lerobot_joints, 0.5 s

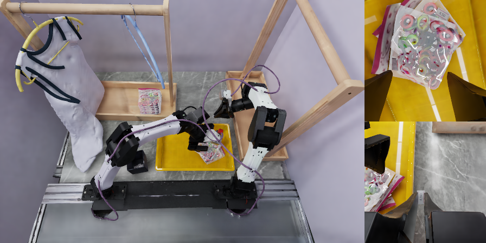R joints -10 116 89 -83 -62 -111, 352 -229 121, -1 91 -43, 100 1 -1, 10. L joints -59 125 103 -41 26 44, 221 -151 70, -17 -57 -81, -95 31 -2, 84. Camera -123 -39 936, 47 -2 -88, -1 -100 1
{"right_j1.pos": -10.1, "right_j2.pos": 116.5, "right_j3.pos": 89.2, "right_j4.pos": -82.9, "right_j5.pos": -62.2, "right_j6.pos": -111.5, "right_grip.pos": 12, "left_j1.pos": -59.5, "left_j2.pos": 125.4, "left_j3.pos": 102.5, "left_j4.pos": -41.3, "left_j5.pos": 26.3, "left_j6.pos": 43.9, "left_grip.pos": 97}

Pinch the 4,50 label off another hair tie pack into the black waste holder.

{"right_j1.pos": -10.1, "right_j2.pos": 116.5, "right_j3.pos": 89.2, "right_j4.pos": -82.9, "right_j5.pos": -62.2, "right_j6.pos": -111.5, "right_grip.pos": 0, "left_j1.pos": -59.5, "left_j2.pos": 126.8, "left_j3.pos": 102.1, "left_j4.pos": -41.2, "left_j5.pos": 26.0, "left_j6.pos": 44.1, "left_grip.pos": 98}
